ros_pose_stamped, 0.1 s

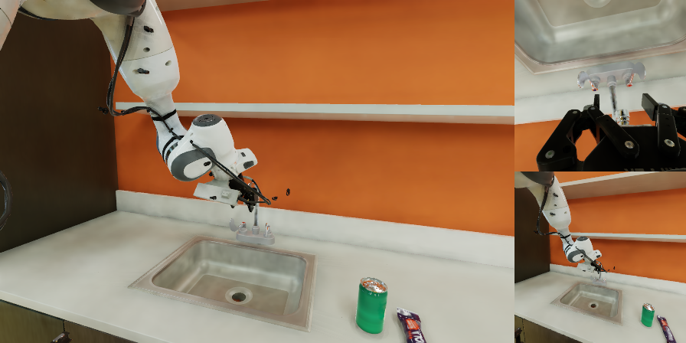R 677 -117 282, 59 -8 -81, 18 98 3, 65. Camera -90 -372 538, 95 26 -16, 27 -96 3
pose: {position: {x: 0.6772, y: -0.1170, z: 0.2824}, orientation: {x: 0.088, y: 0.946, z: -0.014, w: 0.311}}
gripper: {position: 0.0651}

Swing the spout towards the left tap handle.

pose: {position: {x: 0.6791, y: -0.1105, z: 0.2809}, orientation: {x: 0.076, y: 0.949, z: -0.008, w: 0.307}}
gripper: {position: 0.0657}
